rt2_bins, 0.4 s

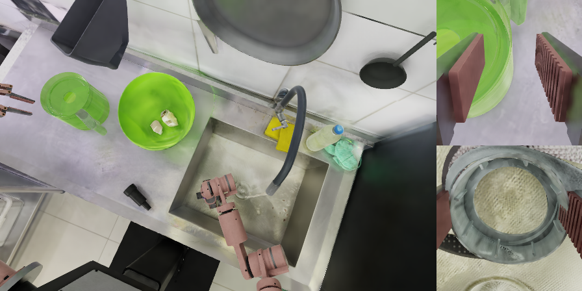R 356 -98 58, -2 -2 -100, 82 58 -3, 59. L 382 510 478, 20 -57 -79, -94 -33 1, 31. Camera 357 -134 1175, 19 8 -98, 38 -92 0

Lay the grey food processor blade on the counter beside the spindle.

0 137 135 217 113 140 75 200 128 128 128 128 128 128 153
